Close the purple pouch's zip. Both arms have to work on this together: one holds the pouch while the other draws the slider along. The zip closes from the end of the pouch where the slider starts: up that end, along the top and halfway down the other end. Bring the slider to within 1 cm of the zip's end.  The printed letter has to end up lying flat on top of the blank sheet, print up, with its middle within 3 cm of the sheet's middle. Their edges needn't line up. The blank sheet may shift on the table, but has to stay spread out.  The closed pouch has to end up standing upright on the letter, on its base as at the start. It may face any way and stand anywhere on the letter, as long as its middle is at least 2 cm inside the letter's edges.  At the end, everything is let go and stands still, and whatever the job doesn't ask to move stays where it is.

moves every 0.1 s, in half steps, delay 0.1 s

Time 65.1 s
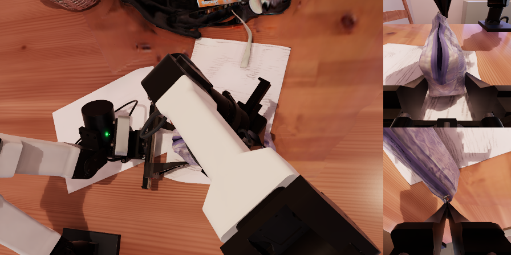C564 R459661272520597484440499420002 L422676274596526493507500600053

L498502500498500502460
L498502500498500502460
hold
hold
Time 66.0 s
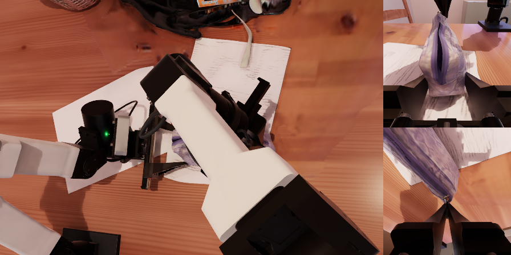C564 R459661272521596484440499420002 L422675274596526492508501600053

R467492492498510500499
R471496494498508504499 L502504502
R469498494498506506499
R467496494498506506499
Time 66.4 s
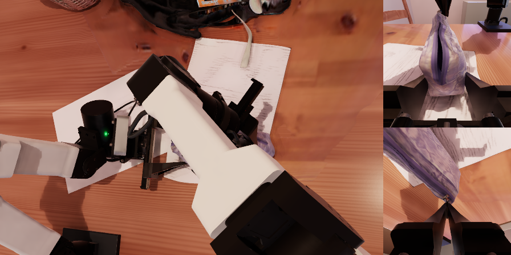C564 R457660272524596483436502423002 L422675274596526493508500600053

R465496493498508506499
R473498492497506508499
R473498492497506508499
R471498492497508508499
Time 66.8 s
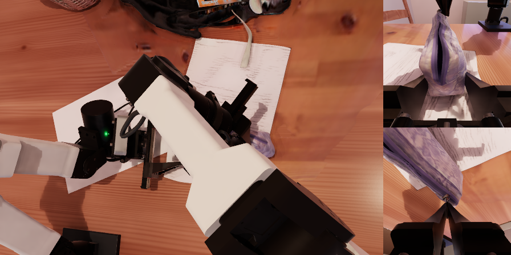C564 R454659272523596483434503425002 L422676274596526493507500600053

R469498490496510506499
R469498490496508506499
R475500490496506506515
R479500492497502508515
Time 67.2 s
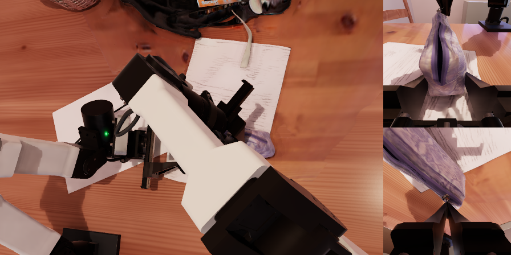C564 R452659272523596482430503428003 L422676274596526493507501600053

R483502491496502506511
R492502497
R494502498
R494502498
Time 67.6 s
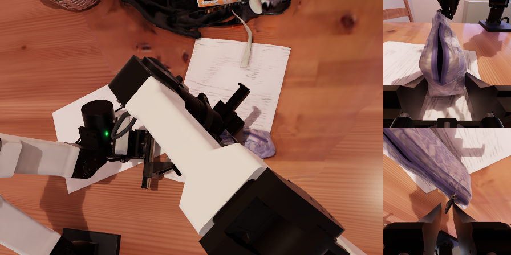C564 R450659271520596481430501429016 L422676274596526493507502600053

R494502498
R496502498
hold
hold
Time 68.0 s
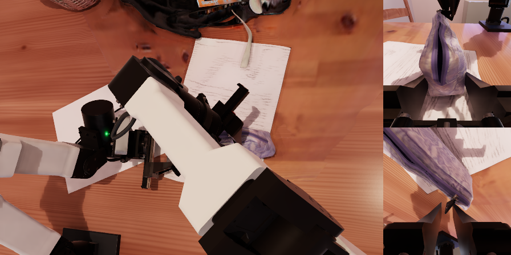C564 R449659271520596480430500429016 L422676274596526493507501600053

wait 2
R500480500509508509500
R498460500517516517500
R498462504515540515500
R503482508505560508500
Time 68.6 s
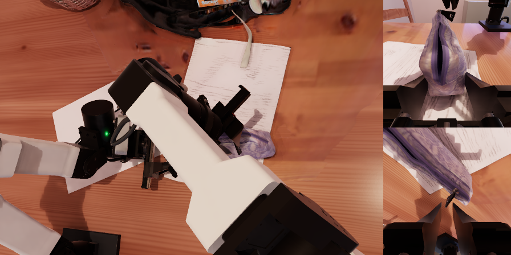C564 R449655271513598485425499434016 L422676274596526493507501600053

R507498508498574502500
R506498506498576500500
R504496506498576502500
R504494506498576502500
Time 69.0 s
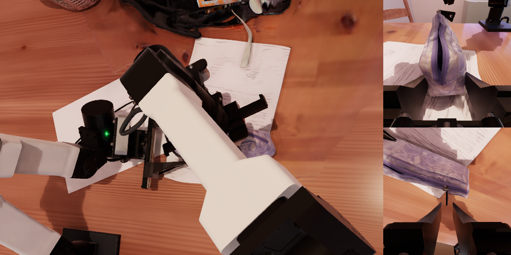C564 R450654272504598481404498472016 L422676274596526493507501600053

R505494508498578502491
R505496508496578502491
R505498508496578502500
R505498508498578500500
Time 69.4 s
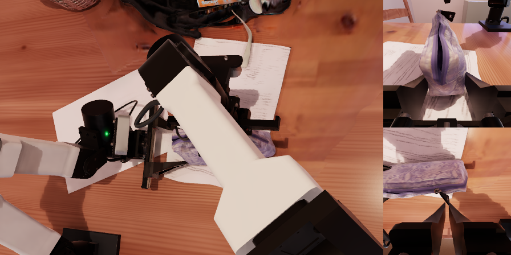C564 R450654272493598479402497519004 L422676274596526493507501600053

R505498508498578500500
R505498510498578500500
R505500510498578502500
R505502510498576502500
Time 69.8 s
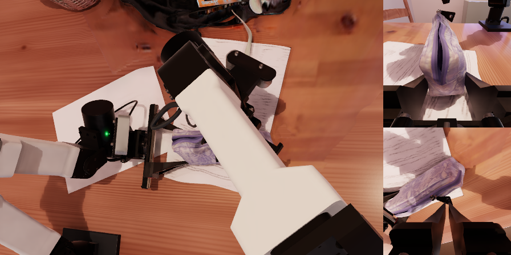C564 R451654273484597482421499562004 L422676274596526493507501600053

R505502510498578502500
R507502512498578500500
R507502512498578500500
R507504512498578500500
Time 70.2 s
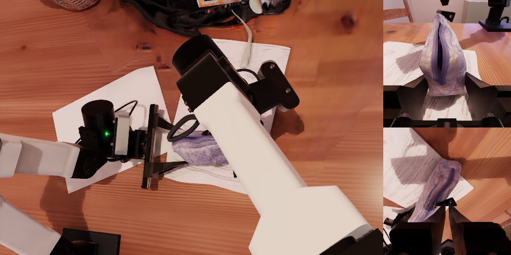C564 R452655273477597490458500591004 L422676274596526493507501600053

R509504513498578500500
R509504513498578500500
R509502511500552500500
R507500508500524498500
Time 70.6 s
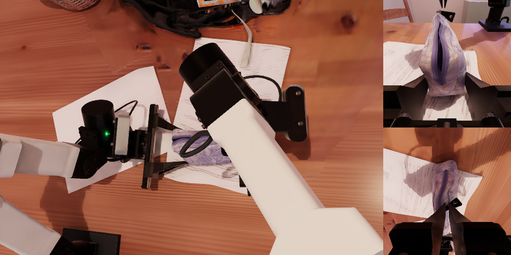C564 R452656274474597498501502600004 L422676274596526493507501600053

R504498504502508498500
R506498504
R504498502
R504498502
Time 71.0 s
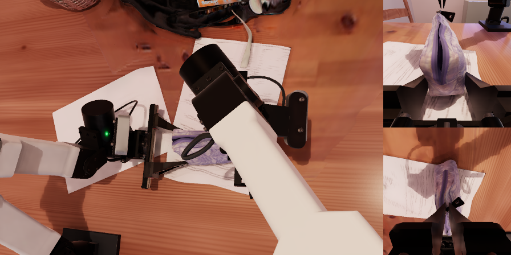C564 R453656275474597500508502600004 L422676274596526493507501600053

R504498502
hold
hold
hold
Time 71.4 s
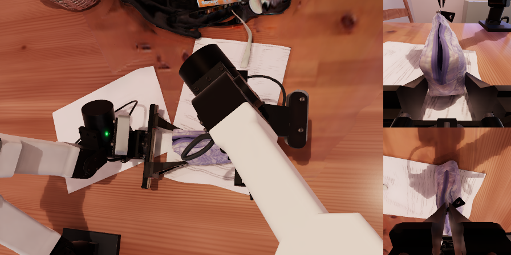C564 R453656275475597501508501600004 L422676274596526493507501600053

hold
R500512500
R500522500
R496526504
R494528506
R479514508
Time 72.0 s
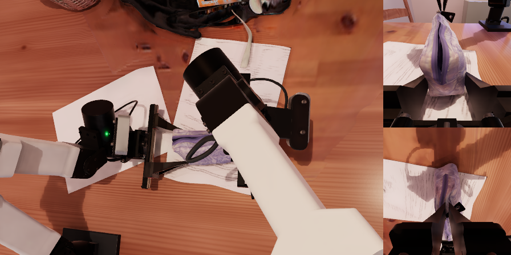C564 R453659275475597501508501600004 L422676274596526493507501600053

R462500507
R450496506
R440494504500498506500
R436496503499498508500
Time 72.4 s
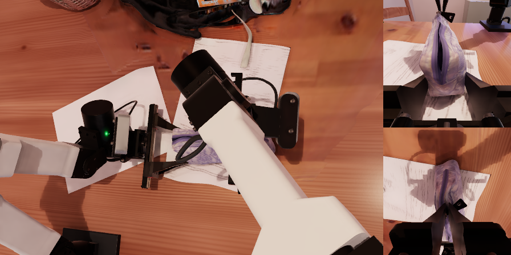C564 R450660276479598501509501600004 L421676275596527494506502600053

R432496503499498508500
R430498501498498504500
R430500501500498500500
R432504501500498494500
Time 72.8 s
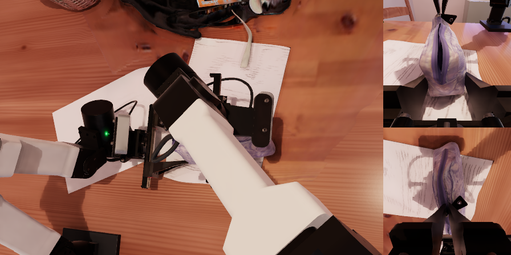C564 R441660277482598501509501600004 L421676275596527494506502600053

R432506503499498490500
R430510503497498486500
R430514505497500486500
R436516507500500494500
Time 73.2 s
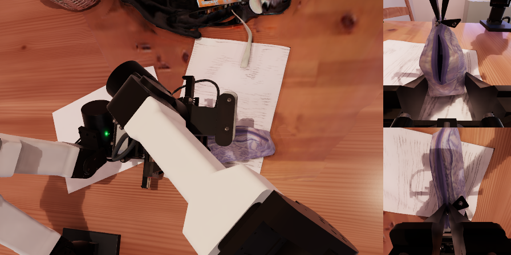C564 R432660277494600499508501600004 L421676275596527494506502600053

R448518506
R458520503
R462520503
R462520501500500504500
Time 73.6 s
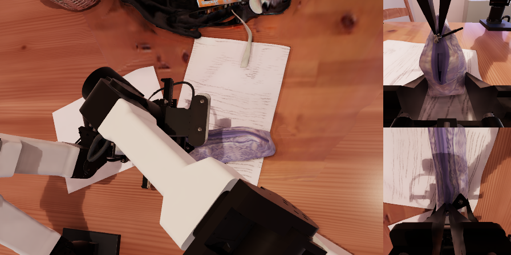C564 R423661278496600500508501600004 L421676275596527494506501600053

R456522499499500508500
R458526499499500510500
R462528497499500510500
R467528494497500512500
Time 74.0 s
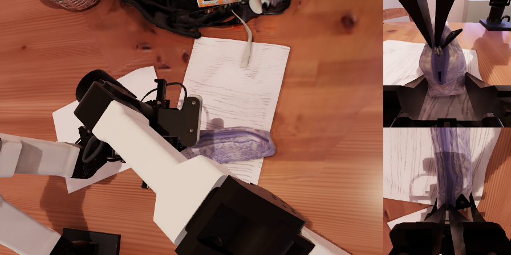C564 R419663279494600501509499600004 L421676275596527494506501600053

R469528494497500512500
R473524492497498510500
R475526492497498510500
R477530490495498508500
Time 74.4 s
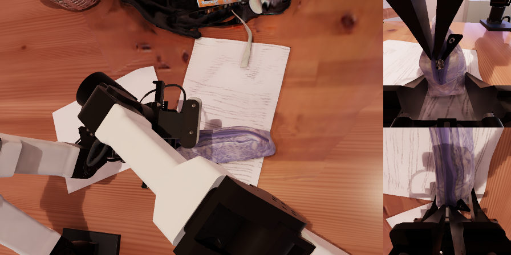C564 R416665279489599503509498600004 L421676275596527494506501600053

R485526491494498504500
R491524491
R493524492
R495520492
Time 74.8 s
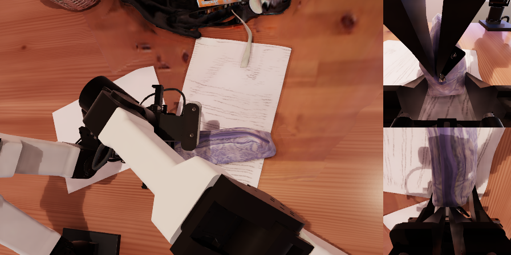C564 R413668278485599502508499600004 L422676274596527493507501600053

R497514492
R497512492
R497510492
R498510494
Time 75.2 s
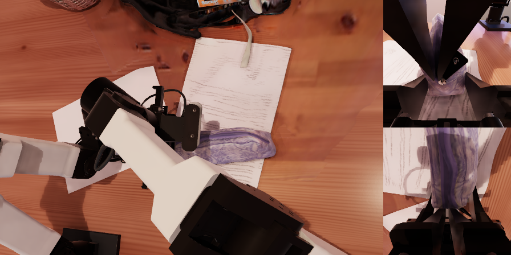C564 R413669278485599502508499600004 L422676274596527493507501600053

R499512492
R500508494
R500506496
R500506496
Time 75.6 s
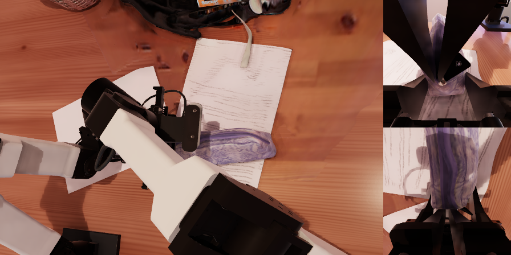C564 R413669278485599501508500600004 L422676274596527493507502600053

R500506496
R500504496
R500504498
R500504498
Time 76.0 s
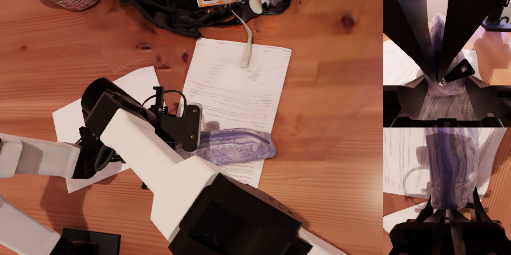C564 R413669278485599501508500600004 L422676274596527493507502600053

hold
hold
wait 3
R504464498500494500500
R506428498500488502500
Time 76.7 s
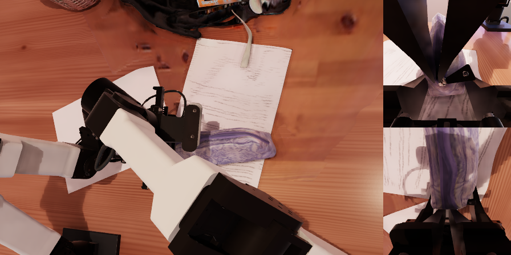C564 R413669277486599501508501600004 L422676274596527493507502600053

R508398497500484502500
R510384505504484504500 L498504498
R546418497506466498496 L498504498
R577458488507448491500
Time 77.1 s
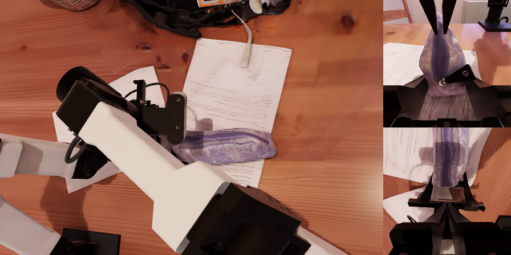C564 R414655276484599497497503600002 L422676274596526493508500600053

R591474487511436489500
R587470490516432493500
R587470490518432493500 L494476500
R586470492518432493500 L490452503
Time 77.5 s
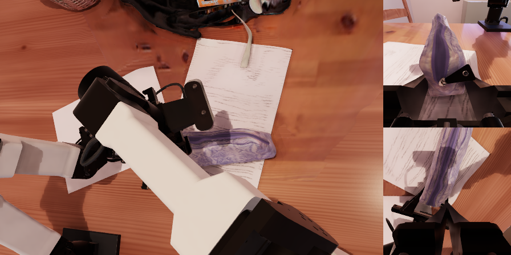C564 R430652270493599493462504592000 L422675274596526493507501600053

R586472494518432493500 L482440503
R586474494518432493500 L476444502
R586472494518432493500 L449458510496486500490
R586472494518432493500 L425470518496470500490
